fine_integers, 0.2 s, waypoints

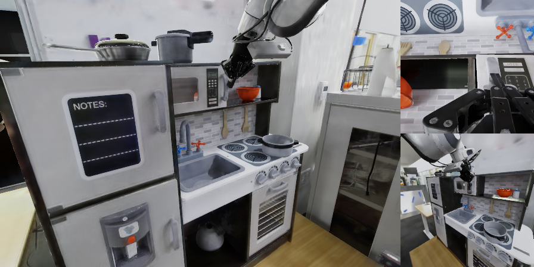R 678 -132 297, 55 -3 -83, 5 100 0, 0. Camera 157 332 342, 80 -51 -30, -55 -84 -4
67813,-13152,29666,632,25524,-229,0

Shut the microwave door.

68068,-12933,28255,320,26018,-59,0
